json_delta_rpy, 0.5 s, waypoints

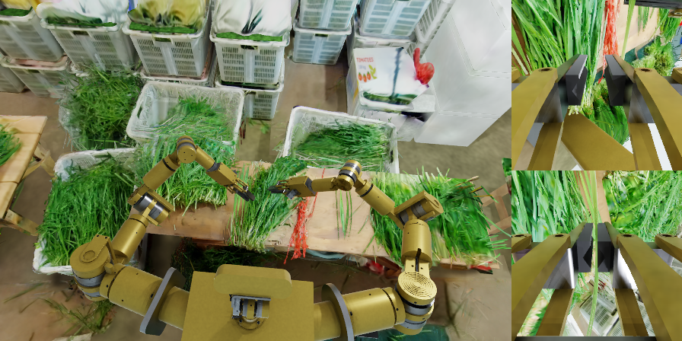R 492 -56 200, 24 63 -73, 29 68 68, 4. L 437 44 214, -17 -65 -74, -18 -72 68, 18. Camera -128 2 1420, 50 2 -86, 8 -100 3

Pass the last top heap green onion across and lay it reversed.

{"right": {"position": {"x": 33.0, "y": -145.7, "z": 1.0}, "rotation": {"roll": -14.8, "pitch": 4.8, "yaw": -46.0}, "grip": 0.00}, "left": {"position": {"x": 17.7, "y": 144.6, "z": 7.7}, "rotation": {"roll": 16.0, "pitch": -2.7, "yaw": 7.5}, "grip": 0.21}}
